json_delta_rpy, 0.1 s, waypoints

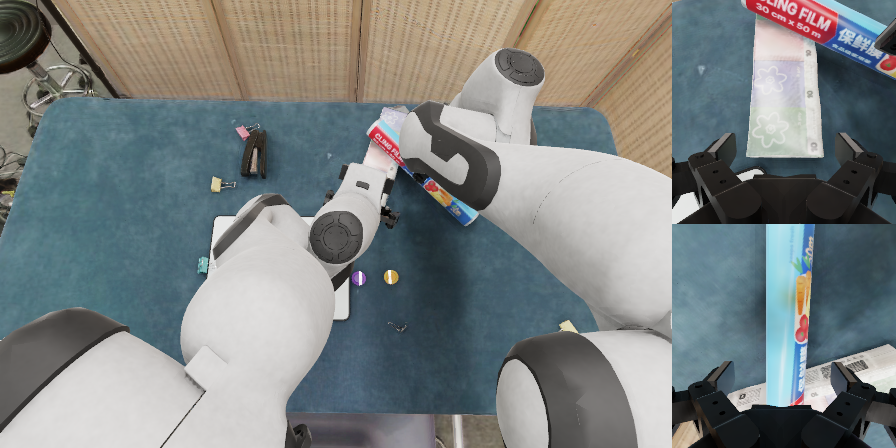R 692 -153 92, 9 14 -99, -82 57 0, 85. L 594 -25 67, 53 -11 -84, -21 -98 0, 85. Camera 249 -9 839, 36 5 -93, 13 -99 0

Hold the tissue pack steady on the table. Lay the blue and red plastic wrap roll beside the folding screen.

{"right": {"position": {"x": -0.9, "y": 3.5, "z": -7.8}, "grip": 0.94}, "left": {"position": {"x": 7.0, "y": -1.4, "z": -9.0}, "rotation": {"roll": -0.1, "pitch": -0.1, "yaw": 0.1}}}
